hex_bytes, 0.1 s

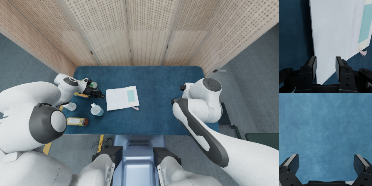R 278 654 171, 0 100 0, 99 0 -15, 80. L -334 787 287, 67 72 -15, 74 -66 12, 30. Camera 870, 0 93 38, 100 0 0

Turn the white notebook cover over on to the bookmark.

8008008008008008001018007FD7FE800800800A6F
